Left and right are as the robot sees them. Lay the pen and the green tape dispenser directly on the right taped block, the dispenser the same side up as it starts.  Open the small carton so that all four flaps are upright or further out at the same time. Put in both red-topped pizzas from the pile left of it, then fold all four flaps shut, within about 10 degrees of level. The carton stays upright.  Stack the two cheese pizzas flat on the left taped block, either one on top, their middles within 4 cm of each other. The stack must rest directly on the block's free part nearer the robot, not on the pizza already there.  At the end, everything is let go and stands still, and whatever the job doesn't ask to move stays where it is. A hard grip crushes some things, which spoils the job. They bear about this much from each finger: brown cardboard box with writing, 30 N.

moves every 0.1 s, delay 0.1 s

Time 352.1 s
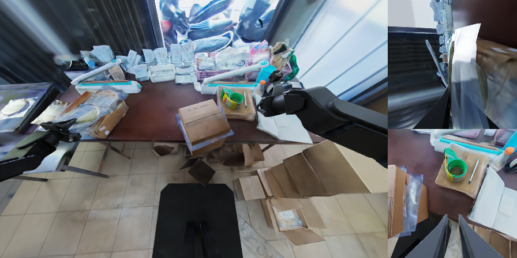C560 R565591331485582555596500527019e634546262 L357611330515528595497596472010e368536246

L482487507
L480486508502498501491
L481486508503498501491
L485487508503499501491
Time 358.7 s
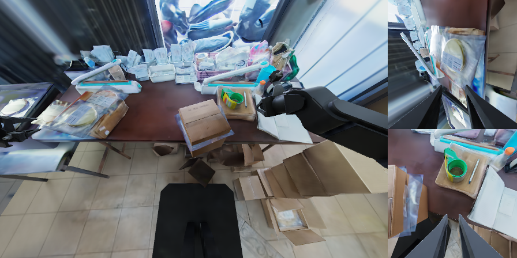C560 R565591331485582555596500527019e634546262 L345593312511568572488573433040e364506228

L496498486
L496499488
L497500489
L497501489
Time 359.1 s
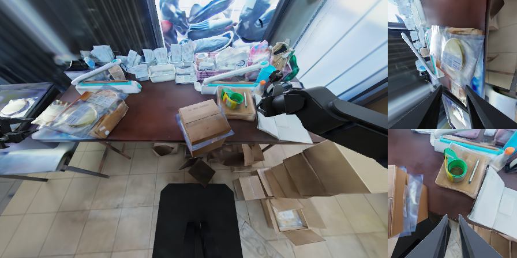C560 R565591331485582555596500527019e634546262 L345593310511569572489573432040e365504227

L497500492
L499499496
L500499498
hold
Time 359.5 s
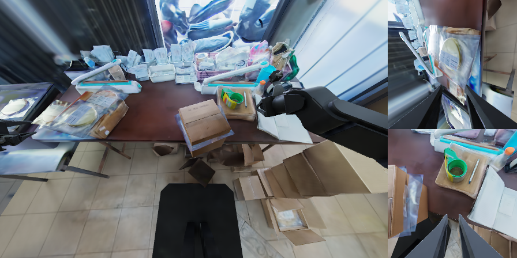C560 R565591331485582555596500527019e634546262 L344593308511569571489572431040e365504227

hold
hold
hold
hold
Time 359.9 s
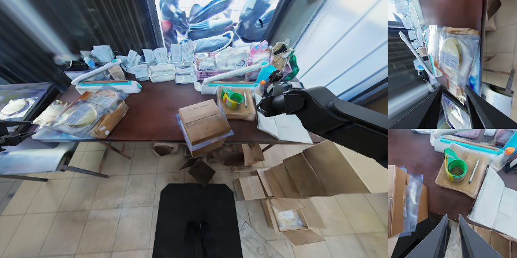C560 R565591331485582555596500527019e634546262 L344593308511570571489572431040e365503226

hold
hold
hold
hold
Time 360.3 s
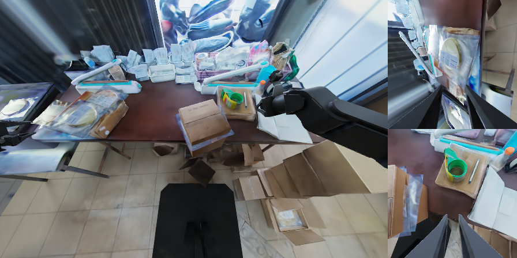C560 R565591331485582555596500527019e634546262 L344593308511570571489572431040e365503226

hold
hold
hold
hold
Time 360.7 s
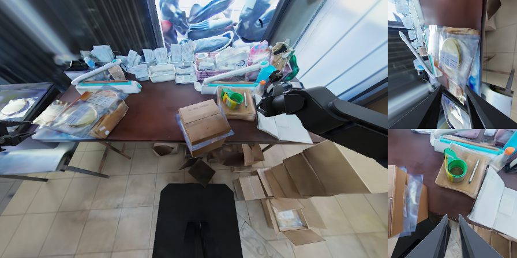C560 R565591331485582555596500527019e634546262 L344593308511570571489572431040e365503226

done
